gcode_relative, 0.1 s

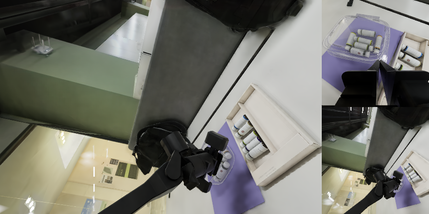R 501 12 82, 52 28 -80, 47 -88 0, 0. Camera 195 -382 390, 78 61 -13, 5 -28 -96

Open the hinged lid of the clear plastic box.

G91 G1 X0.6 Y0.3 Z5.9
